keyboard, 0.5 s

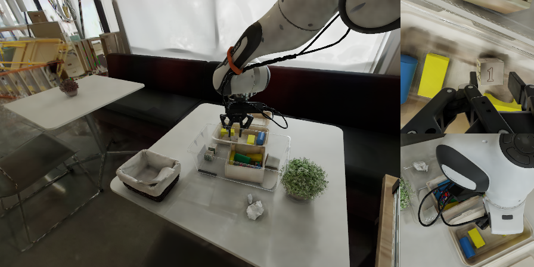R 117 493 701, -7 100 -6, -100 -6 3, 43. Camera 542, -4 56 83, 100 7 0

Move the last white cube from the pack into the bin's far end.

> a1 f3
